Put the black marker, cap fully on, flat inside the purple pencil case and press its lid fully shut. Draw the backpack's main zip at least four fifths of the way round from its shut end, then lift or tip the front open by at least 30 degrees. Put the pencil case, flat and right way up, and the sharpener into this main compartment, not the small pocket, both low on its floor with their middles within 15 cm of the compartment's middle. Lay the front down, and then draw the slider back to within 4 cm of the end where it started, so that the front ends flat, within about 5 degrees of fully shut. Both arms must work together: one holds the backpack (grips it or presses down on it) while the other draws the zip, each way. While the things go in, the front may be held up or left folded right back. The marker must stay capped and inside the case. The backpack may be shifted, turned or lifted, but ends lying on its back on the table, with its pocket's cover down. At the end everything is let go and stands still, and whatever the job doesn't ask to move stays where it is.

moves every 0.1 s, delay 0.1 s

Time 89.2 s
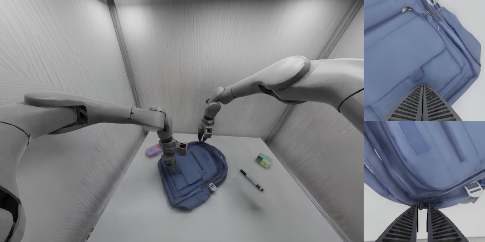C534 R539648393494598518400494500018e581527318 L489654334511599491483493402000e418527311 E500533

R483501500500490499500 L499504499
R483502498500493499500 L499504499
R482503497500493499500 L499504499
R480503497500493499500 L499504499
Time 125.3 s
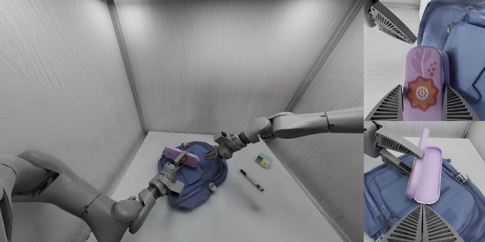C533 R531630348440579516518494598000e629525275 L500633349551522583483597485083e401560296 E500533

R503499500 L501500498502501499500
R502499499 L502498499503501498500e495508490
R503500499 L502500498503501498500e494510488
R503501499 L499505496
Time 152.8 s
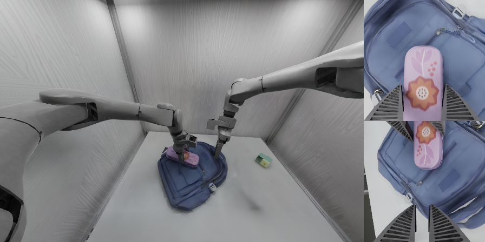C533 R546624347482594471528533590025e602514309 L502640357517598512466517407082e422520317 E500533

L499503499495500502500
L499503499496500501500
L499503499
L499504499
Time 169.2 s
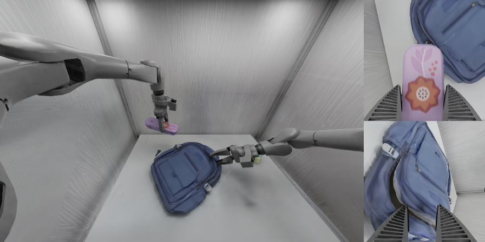C533 R548641354418555518453419535056e626545279 L469603391501599513481513403089e427494313 E500533

R490507504
R489507504
R489507505
R492495501506495497500
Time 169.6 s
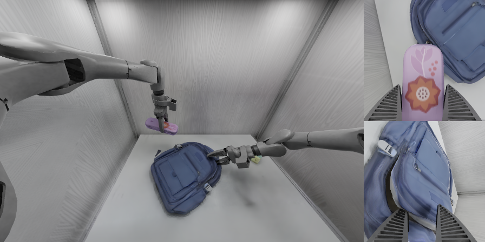C533 R544644354418555518453419535056e626545281 L469603391501599513481513403089e427494313 E500533

R494484497511489494500
R494473499512487493500e505480498
R494471500512487493500e504478499
R492471500511487492500
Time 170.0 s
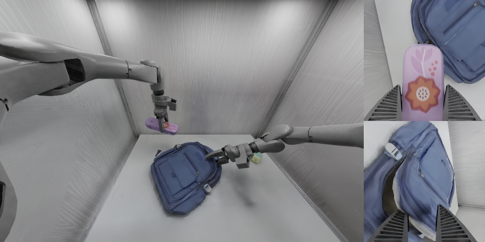C533 R541638349421561510440421515056e627541281 L469603391501599513481513403089e427494313 E500533

R491471499510487492500
R489473494509485492500
R487474493508484491500
R485475491507484491500
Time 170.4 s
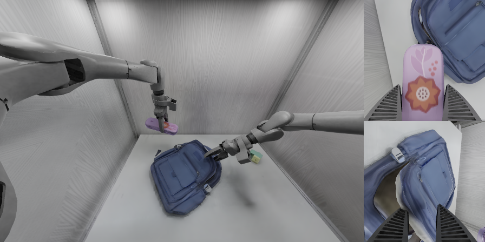C533 R538630346429570502430429493056e627534283 L469603391501599513481513403089e427494313 E500533

R484476490506484490500
R482478489504485490500
R479477488503486490500
R482483490502489492500
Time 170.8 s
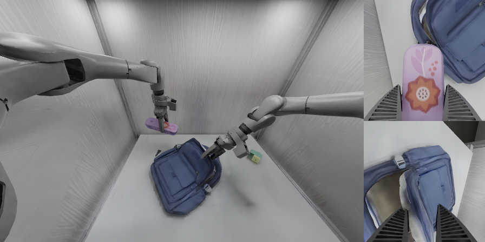C533 R532623341441580492424441474056e623527289 L469603391501599513481513403089e427494313 E500533

R485487493501491494500
R488490494501493494500
R488490494501493494500
R491491496501495496500
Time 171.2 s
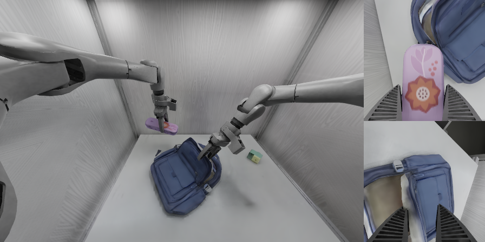C533 R528619337449585487422448466056e618521296 L469603391501599513481513403089e427494313 E500533

R490493496500495496500
R488493494499495495500
R488493494499494494500
R492495497500496496500
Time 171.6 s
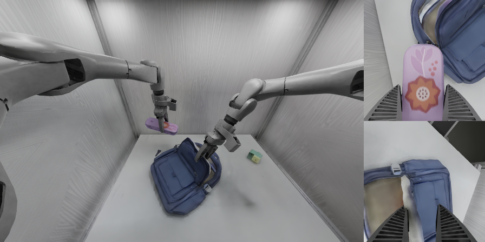C533 R524617334456588482421453461056e612515302 L469603391501599513481513403089e427494313 E500533

R492498497500496495500e480483514
R489500496498495492500e471480520
R485499499499494491500
R490500498499495494500
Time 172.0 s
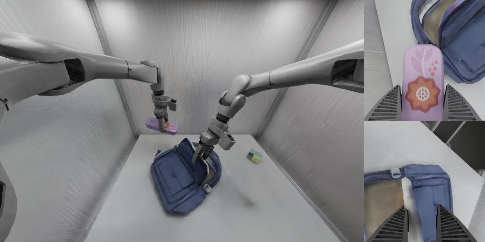C533 R520617332467591477419460457056e604510308 L469603391501599513481513403089e427494313 E500533

R490501496501497494500
R489502495504498493500
R486502496506498492500
R486501497505499493500
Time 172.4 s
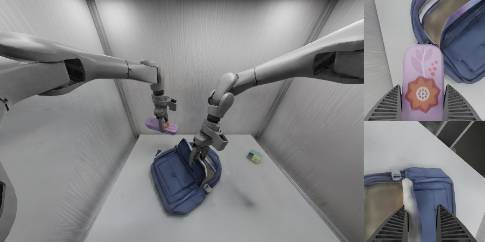C533 R516618329477595479417469454056e595504312 L469603391501599513481513403089e427494313 E500533

R487502497507499493500
R487503496509499494500
R487503496509499494500
R489502497508500495500
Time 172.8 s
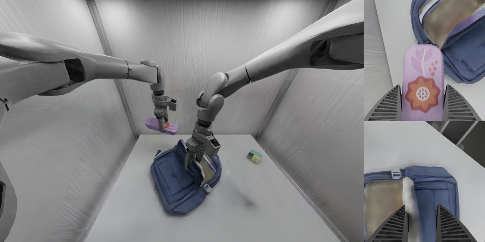C533 R512620327486598488415482450056e588497313 L469603391501599513481513403089e427494313 E500533

R488503497508500496500
R486503497508499496500
R485503497507499496500
R486504496507499496500
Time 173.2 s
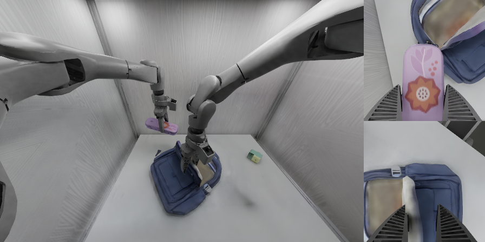C533 R508622324493600497415493448056e580493313 L469603391501599513481513403089e427494313 E500533

R486505496507499496500
R489502498504499497500
R490503499504499497500
R488506499506499497500
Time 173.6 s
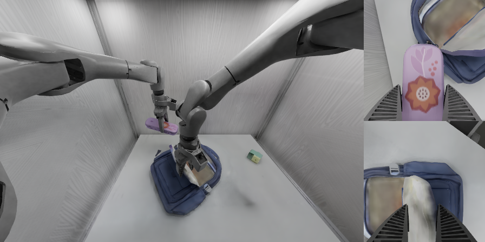C533 R504624323499600504415501447056e571491314 L469603391501599513481513403089e427494313 E500533

R487508496507498496500
R487508495506498495500
R487509495506498495500
R490507497504499498500
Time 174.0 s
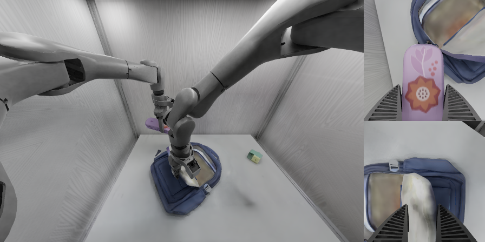C533 R500627321505599513417512445056e562491315 L469603391501599513481513403089e427494313 E500533

R491507497504499498500
R490509497505499496500
R489511495505498495500
R488511496505498495500
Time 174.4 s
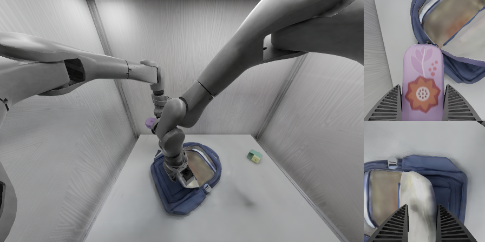C533 R497631320511598520419520445056e552493315 L469603391501599513481513403089e427494313 E500533

R489510496504498496500
R489511497504498496500
R490512497505498495500e480526504
R489513496505498495500e480530504
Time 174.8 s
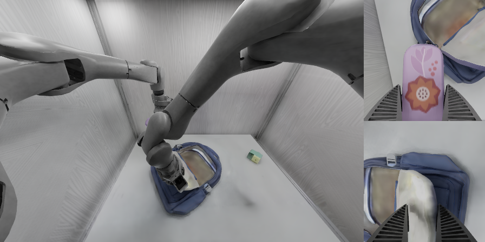C533 R494634320518595527423530444057e542498314 L469603391501599513481513403089e427494313 E500533

R490513495504498497500
R491498494
R491483493
R492477494e503492499
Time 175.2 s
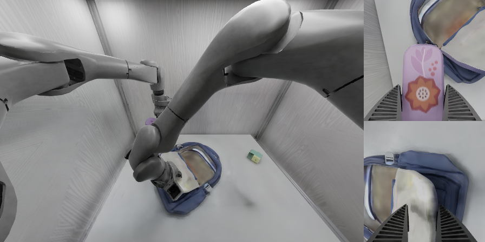C533 R491635316520593530425534443057e537503314 L469603391501599513481513403089e427494313 E500533

R494476495e503490498
R497475497
R499472501
R508469512497501503500
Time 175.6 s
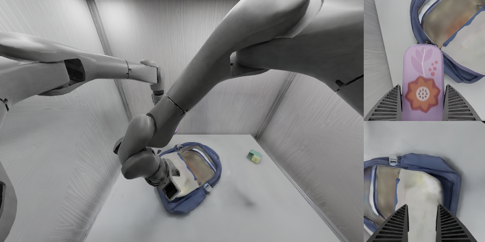C533 R489625315520593530425534443057e541497313 L469603391501599513481513403089e427494313 E500533

R517467521493502506500e547468499
R521465526492503508500e556468497
R521463527493502508500
R520465527493502508500
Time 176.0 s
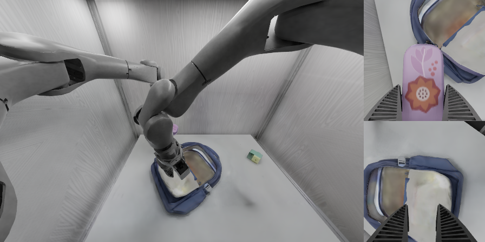C533 R497613322512597519422521441057e558489313 L469603391501599513481513403089e427494313 E500533

R520465527492502509500
R512478518496502506500
R504491509
R499497503
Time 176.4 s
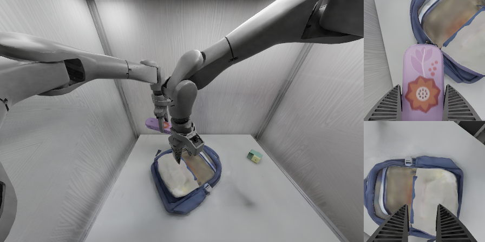C533 R503604329505599512419511442057e572487312 L469603391501599513481513403089e427494313 E500533

R499498502
R499498502
R499498502
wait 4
R497499506500501501500e502503502
R493497521500505505500e511512504
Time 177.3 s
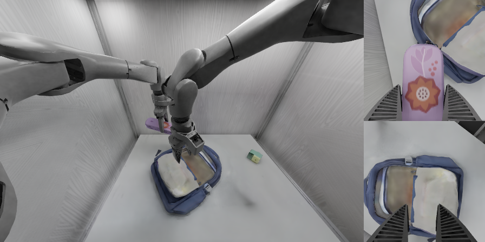C533 R502603330504599512419511443057e574489313 L469603391501599513481513403089e427494313 E500533

R493495542500511511500e524524507
R501496564500518514500e536535508
R518500582500524516500e543546506
R548511594499530515500e549555501
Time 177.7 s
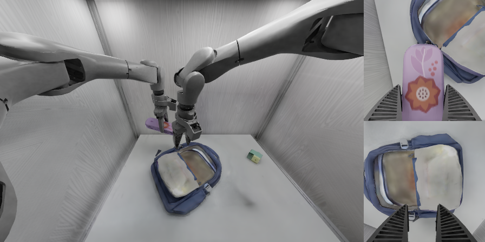C533 R502601355490598516407496463057e585500313 L469603391501599513481513403089e427494313 E500533

R585528595498535513500e552561493
R622547583497538509500e553563483
R584537541497524504500e532539487
R601547523496525501500e529537482
